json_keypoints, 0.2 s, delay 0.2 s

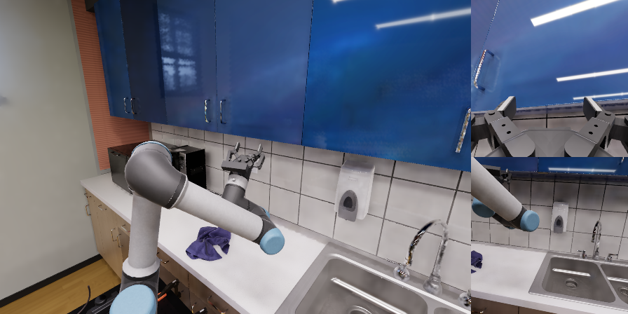R 517 5 552, 72 25 65, 33 -94 0, 85. Camera -179 -533 751, 72 64 -27, 66 -75 0
{"arm": {"points": [431.0, -24.6, 473.9, 499.9, 54.8, 552.1, 534.2, -44.3, 552.2]}}

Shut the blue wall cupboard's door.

{"arm": {"points": [425.6, -25.4, 472.3, 494.1, 54.9, 549.9, 529.6, -43.8, 549.8]}}
